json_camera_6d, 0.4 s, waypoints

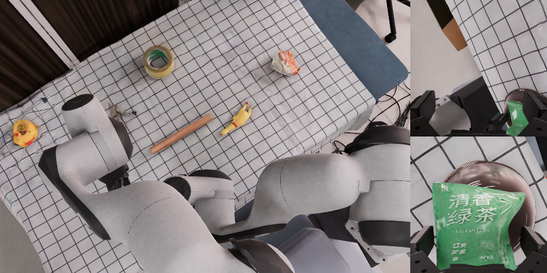R -65 199 1111, 0 23 97, 3 97 -23, 85. L -215 168 947, 15 73 66, -2 -67 74, 85. Camera 1184, 0 -23 -97
{"right": {"position": [-0.065, 0.199, 1.111], "rotation": [1.000, -0.029, 0.004, 0.029, 0.973, -0.227], "gripper": 0.085}, "left": {"position": [-0.215, 0.168, 0.947], "rotation": [-0.988, 0.124, 0.088, -0.018, -0.667, 0.745], "gripper": 0.085}}

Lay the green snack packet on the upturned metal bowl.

{"right": {"position": [-0.064, 0.191, 1.074], "rotation": [0.999, -0.032, 0.003, 0.032, 0.973, -0.228], "gripper": 0.085}, "left": {"position": [-0.215, 0.168, 0.947], "rotation": [-0.988, 0.125, 0.087, -0.019, -0.667, 0.745], "gripper": 0.085}}
